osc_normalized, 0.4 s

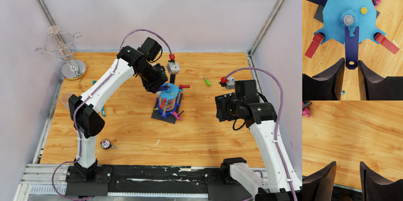R 217 -270 200, 55 15 -82, 26 -96 0, 38. L 326 11 223, 11 -49 -86, -97 -25 2, 19. Camera -163 7 962, 50 3 -86, 2 -100 -2

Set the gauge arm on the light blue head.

[0.000, 0.000, 0.000, 0.000, 0.000, 0.000, 0.16, -0.002, -0.009, 0.001, 0.000, 0.000, 0.000, 1.00]
